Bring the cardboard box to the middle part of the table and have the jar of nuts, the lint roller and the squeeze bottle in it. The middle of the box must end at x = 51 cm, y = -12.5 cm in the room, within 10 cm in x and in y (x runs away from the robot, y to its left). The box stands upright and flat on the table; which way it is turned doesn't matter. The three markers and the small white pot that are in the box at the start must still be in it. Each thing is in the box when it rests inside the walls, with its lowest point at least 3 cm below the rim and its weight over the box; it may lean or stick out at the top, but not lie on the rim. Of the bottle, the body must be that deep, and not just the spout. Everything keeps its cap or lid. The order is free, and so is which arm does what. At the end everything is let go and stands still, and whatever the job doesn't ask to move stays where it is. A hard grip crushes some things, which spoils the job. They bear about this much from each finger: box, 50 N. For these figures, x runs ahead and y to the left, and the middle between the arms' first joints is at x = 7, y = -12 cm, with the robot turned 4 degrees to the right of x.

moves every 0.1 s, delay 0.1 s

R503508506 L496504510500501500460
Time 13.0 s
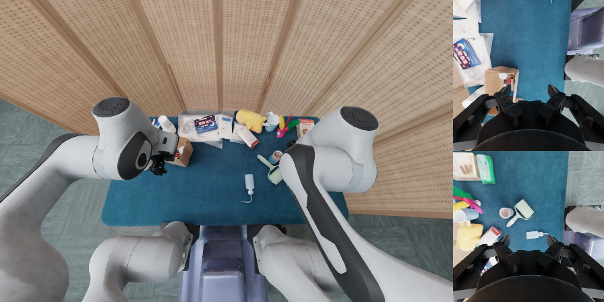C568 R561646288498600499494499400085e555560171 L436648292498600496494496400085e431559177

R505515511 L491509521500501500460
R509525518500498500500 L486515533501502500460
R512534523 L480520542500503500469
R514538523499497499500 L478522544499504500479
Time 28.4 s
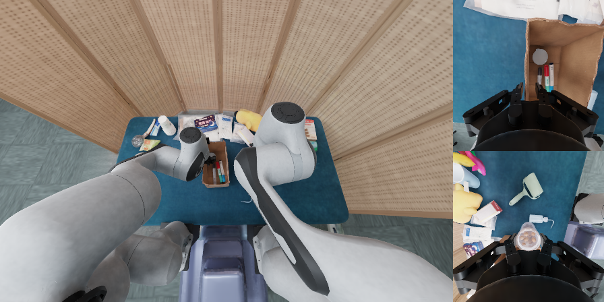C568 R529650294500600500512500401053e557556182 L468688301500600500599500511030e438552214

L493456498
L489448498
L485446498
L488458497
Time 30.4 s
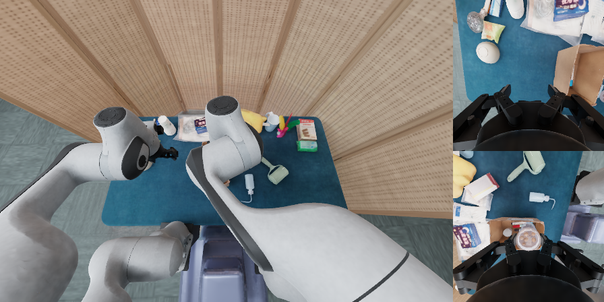C568 R495651294502600493513493401053e552552199 L426657296498600501599501514085e433557182

R470523494494503500490 L465487493499503499500
R481533495495503501490 L466486494499503499500
R487543495497503501490 L464485495499503499500
R491538495498503501490 L469487496499504498500
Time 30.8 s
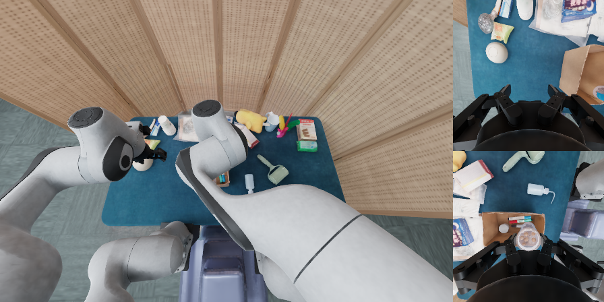C568 R487659293502599488513488402053e549552208 L414654294498600501599502514085e433558179

R494542493499503501490 L475489497498504498500
R496544493499503500490 L480491497498504498500
R497548492500503500490 L482492497498503499500
R498539493 L485494498498503499500
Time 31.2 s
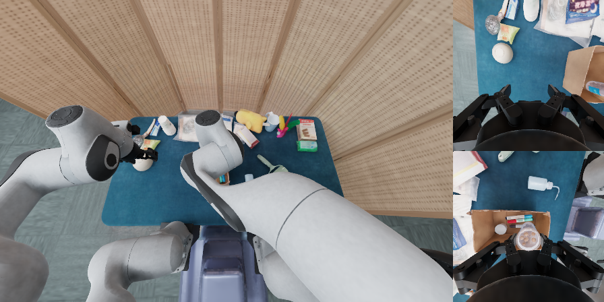C568 R486669292501599487513487402053e547553214 L409652293499600501599501514085e434558179

R499538493 L489495498498503499500
R499534494 L493496499498503499500
R499531495 L495497499498504499500
R499523495 L495497499498504499500
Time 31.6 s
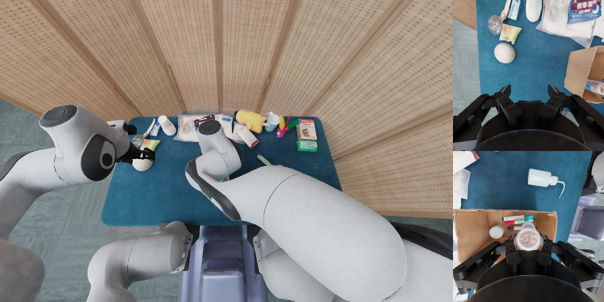C568 R486680292501599486513486402053e545554220 L407651293499600501599501514085e434558179

R499520495 L495497499498504499500
R499517496 L496497500499502499500
R499516496 L497499501
R499513495
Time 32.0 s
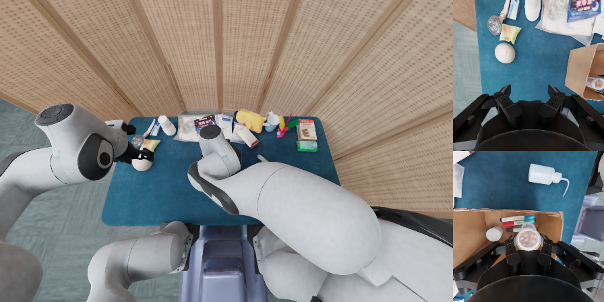C568 R485686291501599486513486402053e544554224 L406650292499600501599501512085e434558179

R499512495 L500501501
R499512495 L501501501
R500512496 L502501501
R500512496 L502500501
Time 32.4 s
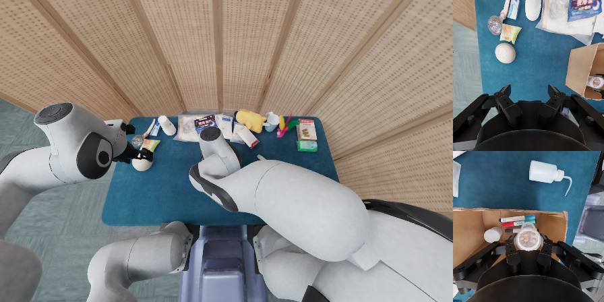C568 R485689291501599486513486402053e543555226 L405651293499600500599501511085e434558179

R500511496 L502500501
R500508496 L502500501
R500505496 L502500501
R500503496 L502500500
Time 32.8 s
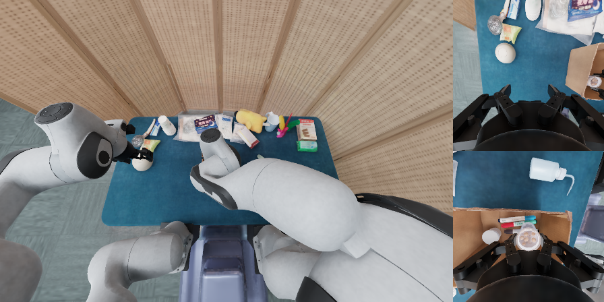C568 R485692291501599486513486402053e543556228 L405651293499600500599501511085e434558180

R500502496
R500501496
R501501497
R502500499
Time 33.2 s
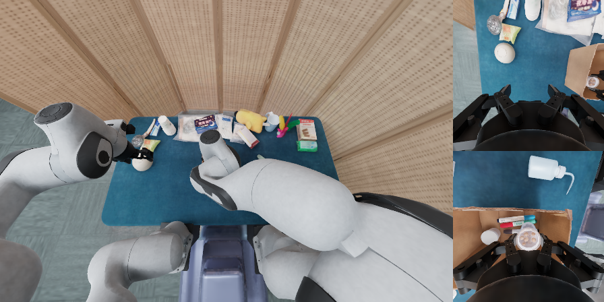C568 R485692290501599487511487401053e543556228 L405651293500600500599500512085e434558180

R503500499
R503500499
R503500499
R503500499
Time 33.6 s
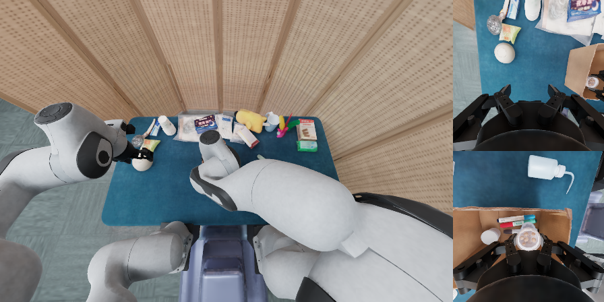C568 R485692290501599487511487401053e543556228 L405651293500600500599500512085e434558180

R502499499
hold
hold
hold
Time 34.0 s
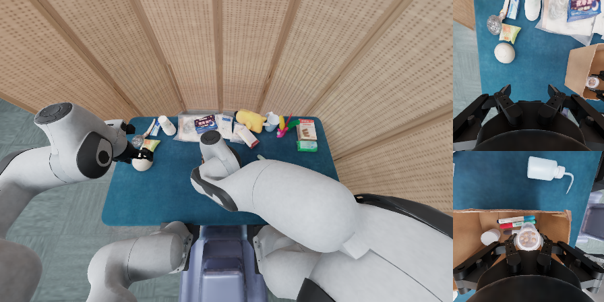C568 R485692290501599487510487401053e543556228 L405651293500600500599500512085e434558180

hold
hold
R500499500500500500514
R500499500500500500510
R500499500500500500510
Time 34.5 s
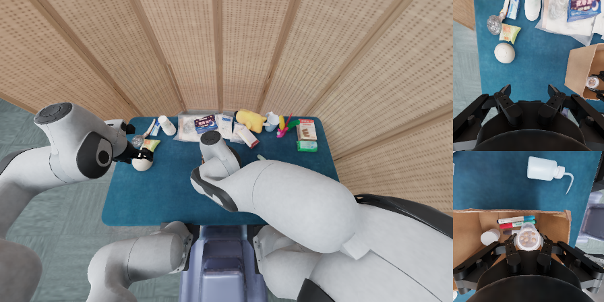C568 R485692290502599487510487401056e543556228 L405651293500600500599500512085e434558180

hold
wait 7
R499486502
R499472503
R499449506
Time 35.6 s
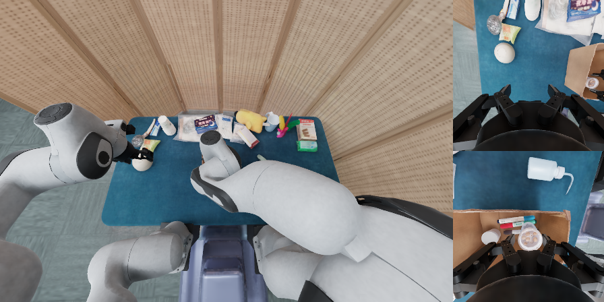C568 R486691290502599488510488401063e544555225 L405651293500600500599500512085e434558179

R499430508
R511431514498504498500
R524439518498508496500
R536464520497512494493
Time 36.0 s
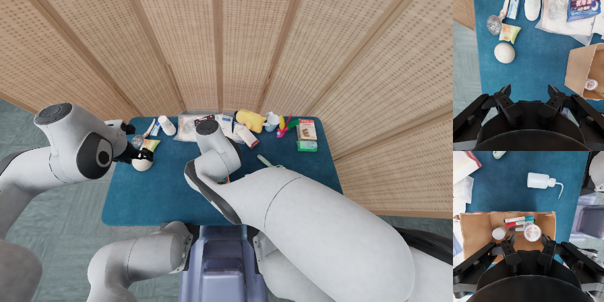C568 R488672293504599489507488401063e546553217 L405651293500600500599500512085e434558179

R543485520496516492493
R543500519496516491495
R543507519496516490500
R542509520496516490500
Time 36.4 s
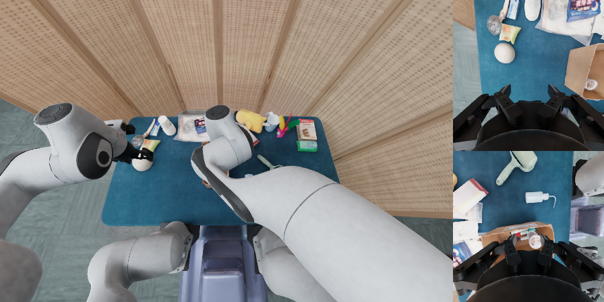C568 R500668298509599487493487401056e548552214 L405651293500600500599500512085e434558179

R540510521496516490500
R540512522495517490500
R540514523495517490500
R537515523495517490500
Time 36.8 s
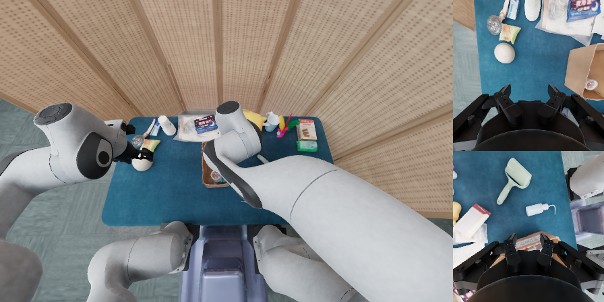C568 R514671302517597482474487404056e549553218 L405651293500600500599500512085e434558179

R537519524496517490500
R537522524496517490500
R535523523496516490500
R535526522495517490500
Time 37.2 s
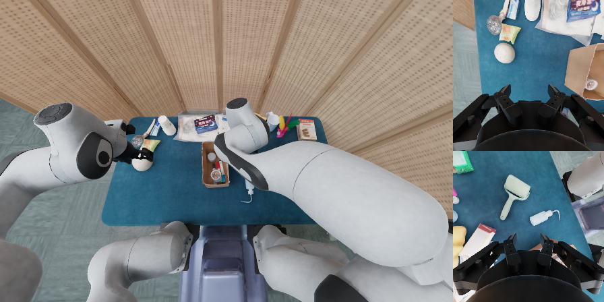C568 R525675307522595478460489409056e550554224 L405651293500600500599500512085e434558179

R535529522495517489500
R534530522495517490500
R535532523496517490500
R536533523496517489500
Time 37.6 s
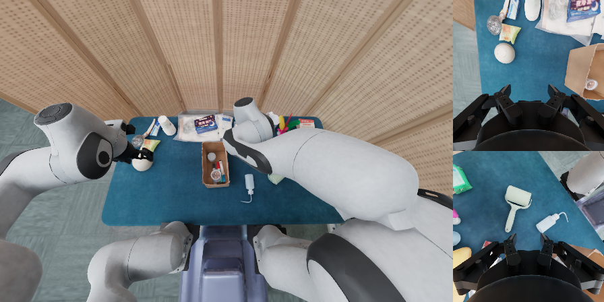C568 R537683311527592471443491418056e551557235 L406651293500600500599500512085e434558179

R535531522496516489500
R525524518496512492500
R521522517496510493500
R519519516497509493500
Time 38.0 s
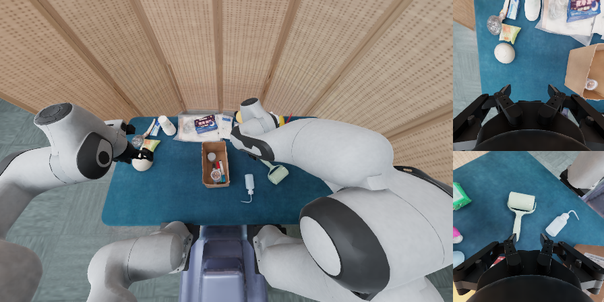C568 R545689314530589466433495426056e552560243 L406651293500600500599500512085e434558179

R518517515497509493500
R518516514497508494500
R516515513497507495500
R513513512497506495500
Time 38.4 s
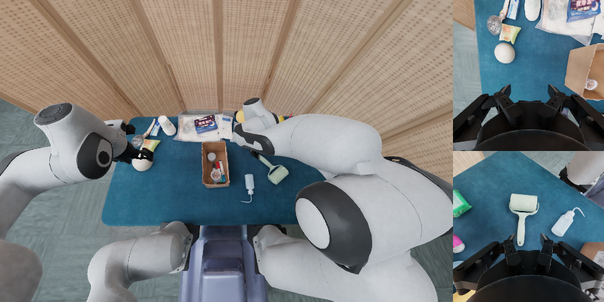C568 R549693317531588463427497432056e553563248 L405651293500600500599500512085e434558179

R511512511498505496500
R511512510498504496500
R511511509498504496500
R512512509497504496500
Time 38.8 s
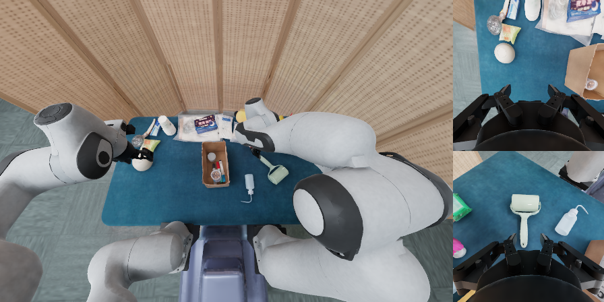C568 R552695318531587461424499435056e553565251 L405651293500600500599500512085e434558179

R511511509497504496500
R509510508498503496500
R507508508498502497500
R505507507498501497500
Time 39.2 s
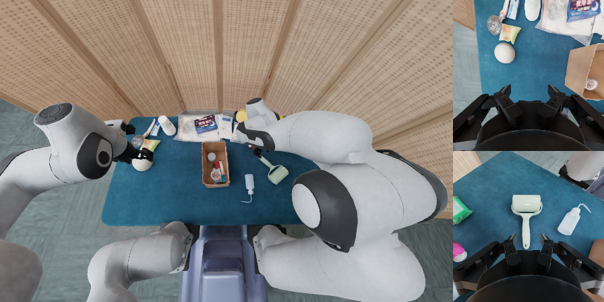C568 R553696319532586460422499437056e553566253 L405651293500600500599500512085e434558179

R505505506498501498500
R505505506498501498500
R504505505
R502505504
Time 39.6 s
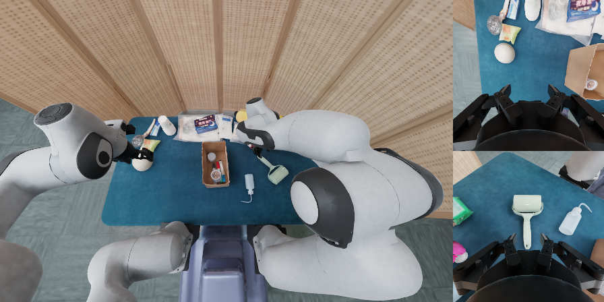C568 R554696320532585459422500437056e553567254 L405651293500600500599500512085e434558179

R501503502
R499501501
hold
R499498499
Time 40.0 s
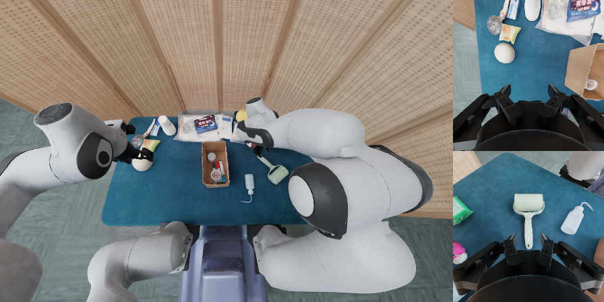C568 R555698321533585458422500438056e553568256 L405651293500600500599500512085e434558179

R499498499
R499498499
R499498499
R500498499
R501498499
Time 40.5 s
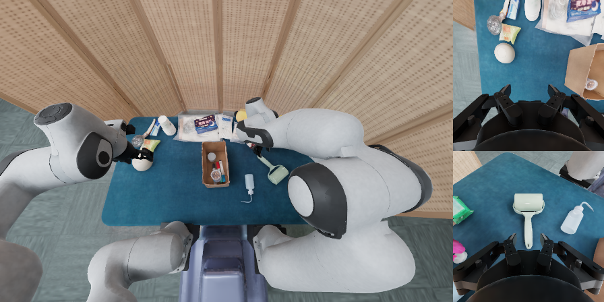C568 R554698321533585458422500438056e553568256 L405651293500600500599500512085e434558179

R501498499
R501498499
R500498499
R500498498
R500499498
R500499498
R500500498
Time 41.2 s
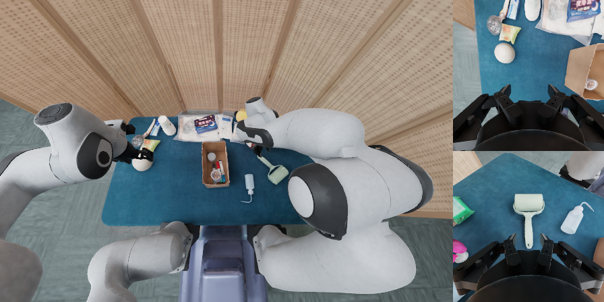C568 R555697321533585458422500438056e553568256 L405651293500600500599500512085e434558179

R500501498
R500501498
R503511495
R505521492
R507531490
R508540491
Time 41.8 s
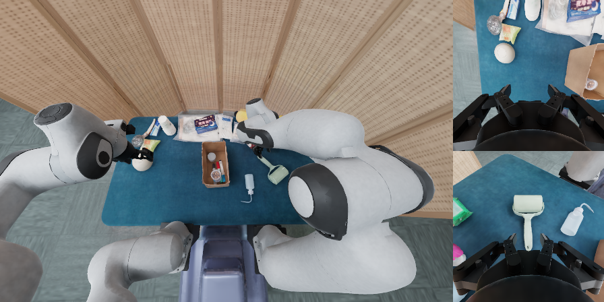C568 R556699319533584457422499438056e553568256 L405651293500600500599500512085e434558179

R507545493
R506547495
R504541498
R503535500
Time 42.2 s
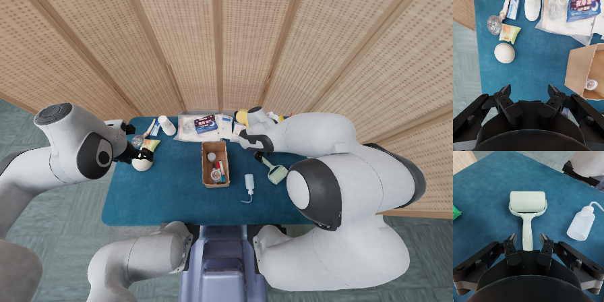C568 R558710314534584457422499438056e554571259 L405651293500600500599500512085e434558179

R501525503
R500517505
R499511506502499501460
R498509507502499501460
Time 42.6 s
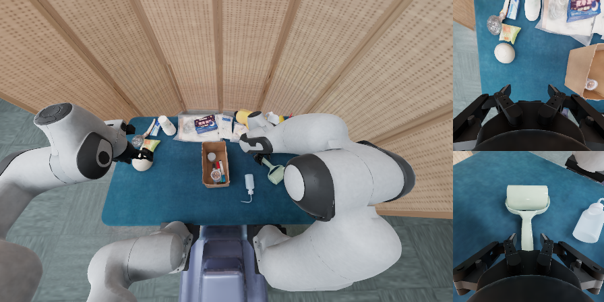C568 R559714313534584457422499438052e554572262 L405651293500600500599500512085e434558179

R498509507502499501460
R498508505502500500460
R499507504501500500466
R499507503501500500467
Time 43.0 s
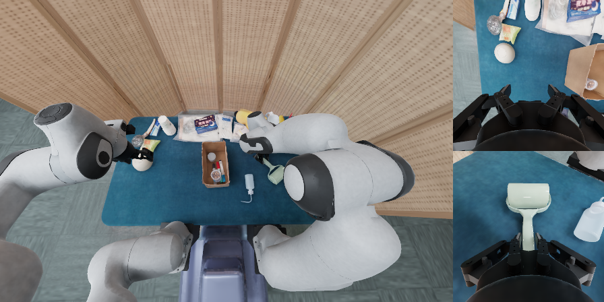C568 R559714314534584458422499437033e554573262 L405651293500600500599500512085e434558179

R499507503501500500467
R499507503501500500467
R499507503
R499507503
R499507503
R499507503
R499493503502497504490
R498479504504495507490
R492456504506490514490
R487434500508486518490
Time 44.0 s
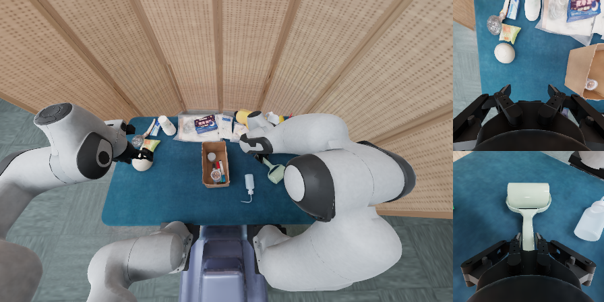C568 R558714316533586460424499435033e554571260 L405651293500600500599500512085e434558179

R476419494508484521490
R480433489506488516490
R472434486506488517490
R465438484506487518490
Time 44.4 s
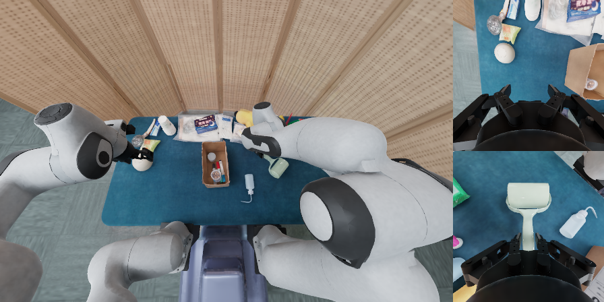C568 R553696319523593471433493426033e555562246 L405651293500600500599500512085e434558179

R458435485506485520490
R455430487507483521490
R454427487508483521490
R453426485508482521490
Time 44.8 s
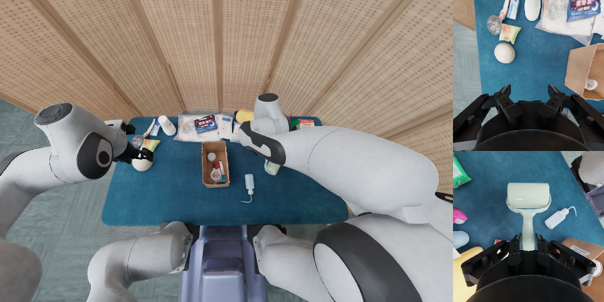C568 R539677319506598482448487416033e554555229 L405651293500600500599500512085e434558179

R453426483507482521490
R448430482507481521490
R444435482507481521490
R444448483506482519490
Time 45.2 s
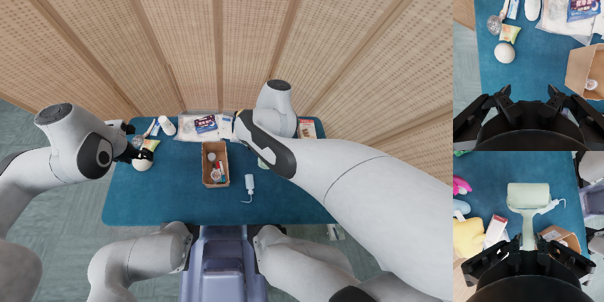C568 R526660318491599489462487408033e553552216 L405651293500600500599500512085e434558179

R447459484505484518490
R450467486504485517490
R464477488502489513490
R463481490503489512490
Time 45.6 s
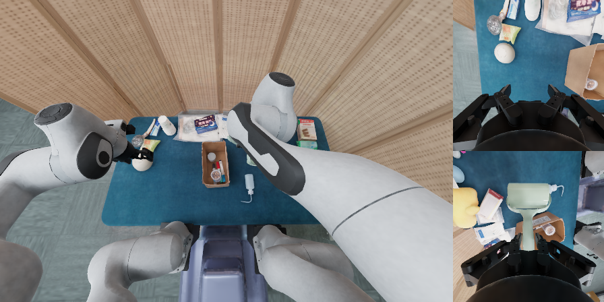C568 R511650316477597494477488403033e552552209 L405651293500600500599500512085e434558179

R458482492503489513490
R450482493505488514490
R458483495505490512490
R456484496505489512490
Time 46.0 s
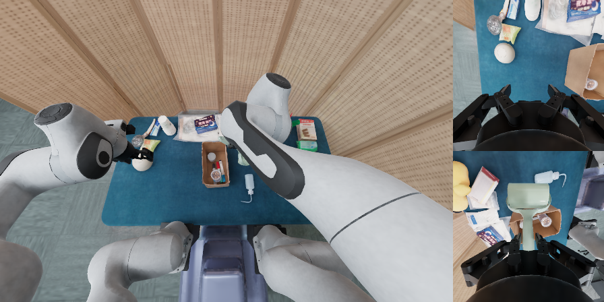C568 R499647314467594494487489401033e552552208 L405651293500600500599500512085e434558179

R454484496505489513490
R449484497506488514490
R456486498505490512490
R458488499504490511490
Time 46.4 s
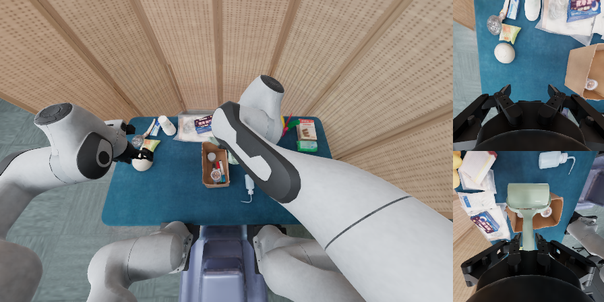C568 R490645313459591495495493400033e552552208 L405651293500600500599500512085e434558179

R461489500504491511490
R463489501504491510490
R466489501503492510490
R470489501503493508490
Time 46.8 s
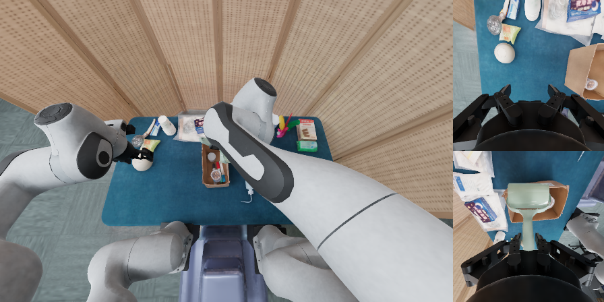C568 R481644312453588495502496400033e552552209 L405651293500600500599500512085e434558179

R475490502502494507490
R478490502502495507490
R479490501502495507490
R479490501502495507490
